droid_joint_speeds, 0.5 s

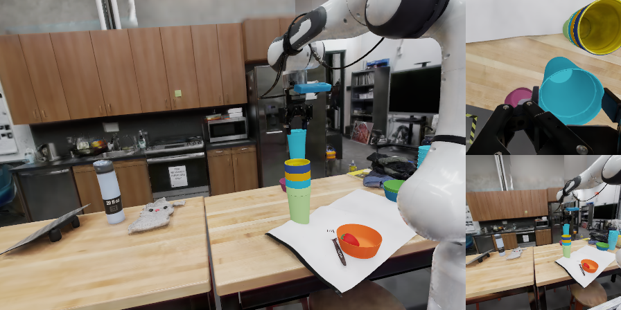R joints -7 3 5 -98 0 102 -12, 584 -20 323, -2 0 -100, -16 99 1, 74. Camera -222 447 479, 94 -24 -24, -27 -96 -10

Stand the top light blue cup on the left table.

[0.26, 0.19, 0.19, 0.07, -0.07, 0.11, 0.43, 0.62]
